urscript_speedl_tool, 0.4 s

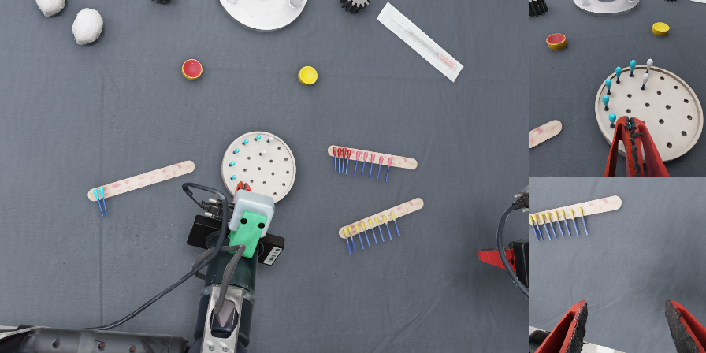R 455 593 -29, -19 98 6, 97 18 18, 49. L 136 671 49, 22 50 84, 97 -1 -25, 4. Camera 719, 24 97 10, 97 -24 0

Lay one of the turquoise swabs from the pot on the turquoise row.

speedl(in_tool([0.000, 0.000, 0.000, 0.00, 0.00, 0.00]), a=5) # right
rq_move(126) # right
speedl(in_tool([0.054, -0.022, -0.039, -0.08, -0.12, -0.07]), a=5) # left
rq_move(255) # left
